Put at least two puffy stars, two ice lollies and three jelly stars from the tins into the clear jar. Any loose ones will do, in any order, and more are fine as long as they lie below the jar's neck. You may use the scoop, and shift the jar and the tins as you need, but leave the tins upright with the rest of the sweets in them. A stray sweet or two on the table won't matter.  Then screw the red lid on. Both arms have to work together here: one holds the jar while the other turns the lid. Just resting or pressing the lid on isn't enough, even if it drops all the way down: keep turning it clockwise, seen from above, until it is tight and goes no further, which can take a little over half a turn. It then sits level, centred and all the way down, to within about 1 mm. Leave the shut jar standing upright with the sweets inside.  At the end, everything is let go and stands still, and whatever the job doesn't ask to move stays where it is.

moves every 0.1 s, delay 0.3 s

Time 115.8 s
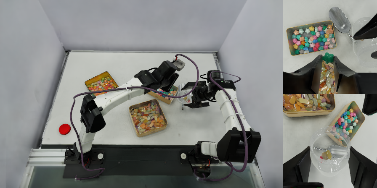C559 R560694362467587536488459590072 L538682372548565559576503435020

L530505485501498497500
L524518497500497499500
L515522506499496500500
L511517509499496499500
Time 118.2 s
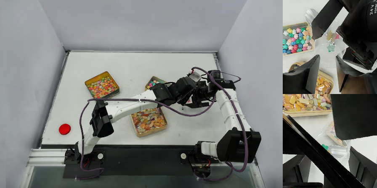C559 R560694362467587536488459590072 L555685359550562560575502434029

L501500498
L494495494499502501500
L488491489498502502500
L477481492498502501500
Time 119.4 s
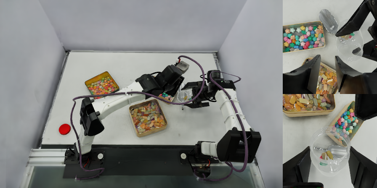C559 R560694362467587536488459590072 L541678368548563561580497440028

L503565549490492506500
L499552540492492504500
L497545529493494504500
L494540510493496505500
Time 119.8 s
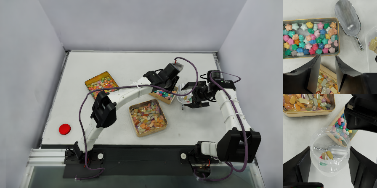C559 R560694362467587536488459590072 L541703383537575556584499446028

L494534499493498506500
L494525494494499505500
L495517494495499504500
L495511495496499503500
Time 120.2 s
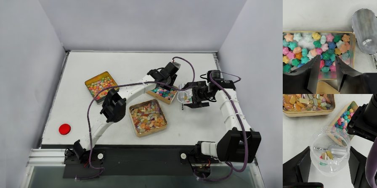C559 R560694362467587536488459590072 L541717394531578555587500451028

L495508495496499503500
L495507495496499503500
L495507495496499503500
L494508494496499503500
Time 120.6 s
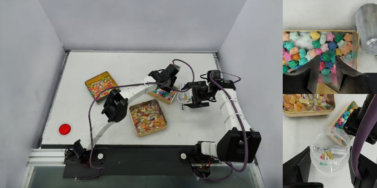C559 R560694362467587536488459590072 L541721394530579553587500451028

L493508494496499503500
L494508494497499503500
L495507496498499502500
L496505497
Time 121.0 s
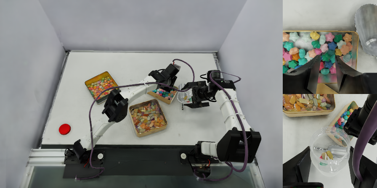C559 R560694362467587536488459590072 L541721394529580552587500451028

L497505498
L498503498
hold
L500497500
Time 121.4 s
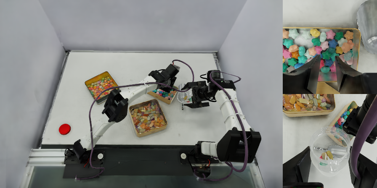C559 R560694362467587536488459590072 L540722393528581551587500451028

L500497500
L501497501
L502494502
L503493502
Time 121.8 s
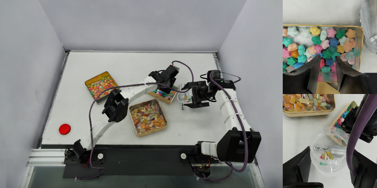C559 R560694362467587536488459590072 L539724392527583550588501452028

L503493502
L503493502
L502493502
L502493502
L502494502
L502494501
L501494501
L501495501
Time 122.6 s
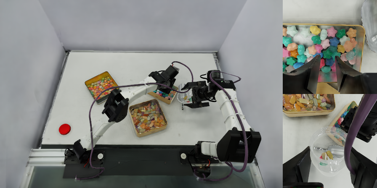C559 R560694362467587536488459590072 L539725392527582550588501452028

L501495501
L500495500
L501495500
L500495500
L500497500
hold
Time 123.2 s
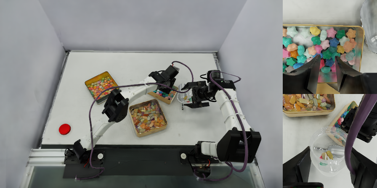C559 R560694362467587536488459590072 L540724392527582550588501452028

hold
hold
hold
hold
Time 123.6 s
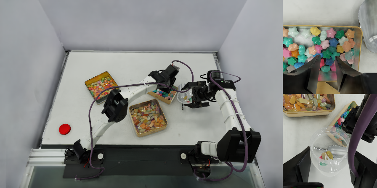C559 R560694362467587536488459590072 L540723393528582551588500452028

hold
L499507499499500501500
L499512499498500502500
L498519498497500503500
L498526498496500504500
L497531498496500505500
L496535497495500506500
L496538497495500506500
L496540496495500506500
L496536497495500506500
L496532497496500505500
L496531497496500505500
L497529497496500505500
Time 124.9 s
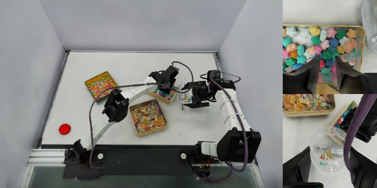C559 R560694362467587536488459590072 L540725392527582550588501452028

L497529497496500505500
L496529497496500505500
L496526497496500505500
L497516498498500503500
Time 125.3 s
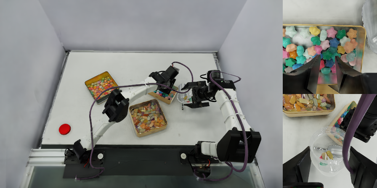C559 R560694362467587536488459590072 L540726392526583550588501452028

L498504498
L497504498
L497504498
L497504498
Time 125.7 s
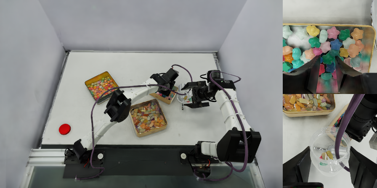C559 R560694362467587536488459590072 L539732392524584548587503452028

L498504498
L498504498
L498504498
L498504498
L498504498499500501488
L497504498499500501488
L498504498498500501491
L497504497498500501495
L498504497498500501495
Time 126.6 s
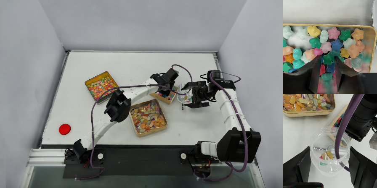C559 R560694362467587536488459590072 L539732392524584549588503452023

L498504496498500501495
L499492497500500500505
L500480499501500498500
L501462500503500495500
L502444501506500492500
L503428501508500490500
L506413504511500487500
L508419508511499487500
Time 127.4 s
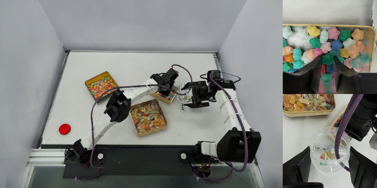C559 R560694362467587536488459590072 L539732392524584548588503452021

L508434508510499489500
L507451508508499491500
L507460507507499492500
L507460508507499492500
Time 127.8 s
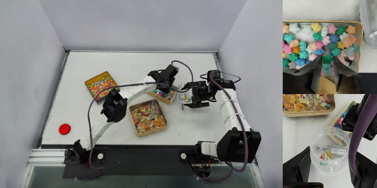C559 R560694362467587536488459590072 L539720391528582550587500451021

L507460508507499492500
L507461508507499492500
L507464507507499493500
L505474505505500494500
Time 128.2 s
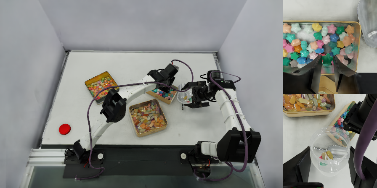C559 R560694362467587536488459590072 L539719391528582550587500451021

L504488504503499497500
L501503504
L501511502
L500513502
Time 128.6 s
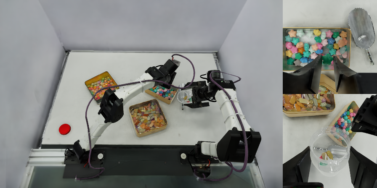C559 R560694362467587536488459590072 L540707392534576555587496451021

L500513501
L500513501
L500513501
L500513501
L499510500
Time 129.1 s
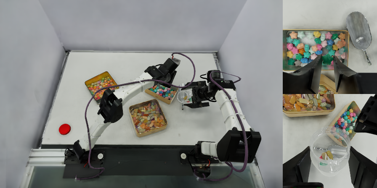C559 R560694362467587536488459590072 L541707393534576556587496452021

L499506500
hold
hold
hold
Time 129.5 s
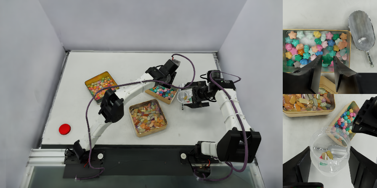C559 R560694362467587536488459590072 L541710393533577555588497452021

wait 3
L501492497502502499508
L502485496505503498500
L498472481506505498500
L493454469508507498500
L493429453511510497500
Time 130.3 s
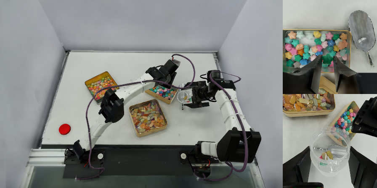C559 R560694362467587536488459590072 L541711393533577555588497452021

L496412444514512494500
L496411440515512494500
L493420441513510495500
L504443449511508496500
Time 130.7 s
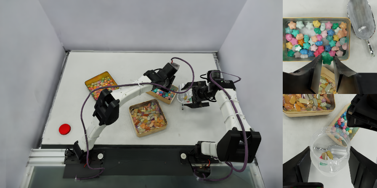C559 R560694362467587536488459590072 L537705384534576555586499448021

L515463454508507498500
L529487462505507500500
L539497469504507500500
L537505485503504500500
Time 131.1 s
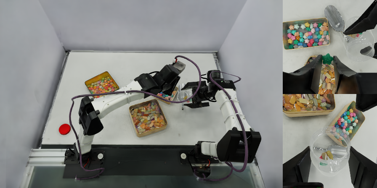C559 R560694362467587536488459590072 L539679366547564561580499440021

L529516496
L516521504
L511518507500500502500
L509508506
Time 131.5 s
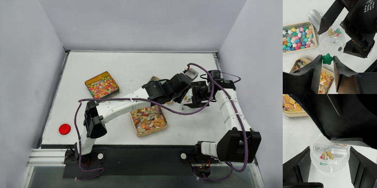C559 R560694362467587536488459590072 L551678357553561559575500434021

L507504506
L507500503
L506497502
L505496501
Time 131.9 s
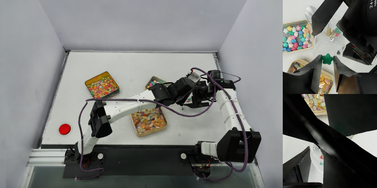C559 R560694362467587536488459590072 L553685357550564559575502434021

L504497502
L504497502
L504497501
L504497501
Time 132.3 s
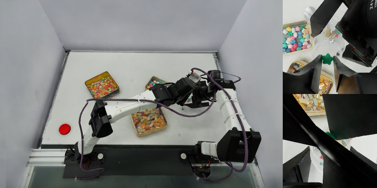C559 R560694362467587536488459590072 L554685358550563559575502434021

L503498501
L502499500
hold
hold
hold
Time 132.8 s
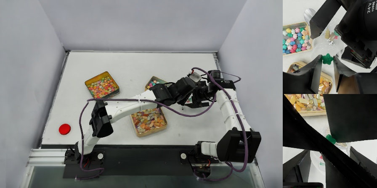C559 R560694362467587536488459590072 L555685358551562559575502434021

L500500499500500501514
L500500499500500501511
L500500500500500501508
L500501500
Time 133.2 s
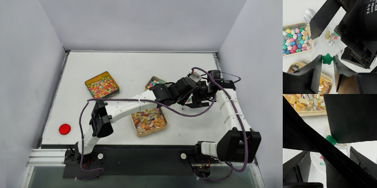C559 R560694362467587536488459590072 L555685358551562559575501434022

hold
hold
L491496494498498501500
L482492489496496502500
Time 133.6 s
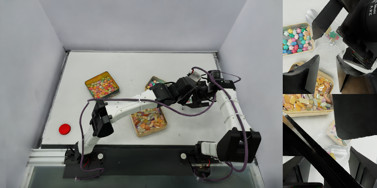C559 R560694362467588536488459590072 L555684359550562560575503434032

L464487485493491501500
L448480481490487499500
L428482481488483499540
L415487484488481500540
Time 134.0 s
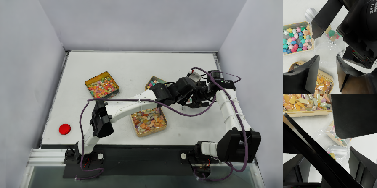C559 R560694362467588536488459590072 L553686358549564559576502435032

L405501488488481502540
L399516494488481505517
L397525495487482507512
L400526492487484507500
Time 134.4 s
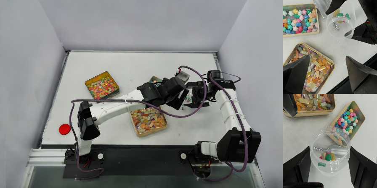C559 R560694362467588536488459590072 L537681352544569558582496443073

L402524489487486506500
L403524487487487506500
L404524486487488506500
L405526485487490506500
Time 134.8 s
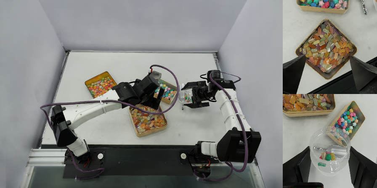C559 R560694362467587536488459590072 L508685352531576557591495458086

L406527485487492507500
L406529484487494508500
L408528484487494508500
L409530483487495508500
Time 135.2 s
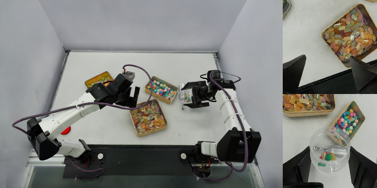C559 R560694362467587536488459590072 L477690352520582553597493475086

L410530481486495508500
L411531480486495507500
L414531473485495507500
L418530467485496506500
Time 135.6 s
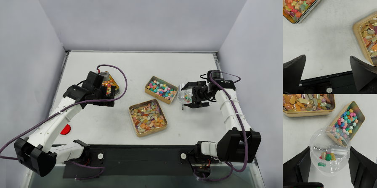C559 R560694362467587536488459590072 L447695353508586550599496491086

L422528459486495505500
L425527456487495504500
L429529457490492503500
L433530461492491502500
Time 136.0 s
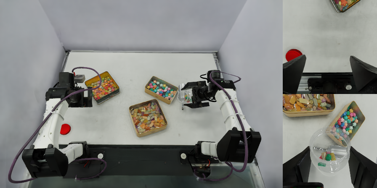C559 R560694362467587536488459590072 L420700351496590543600502505086

L453540468493494500500
L469548476494497498500
L489550482494501496500
L499547485495502494500
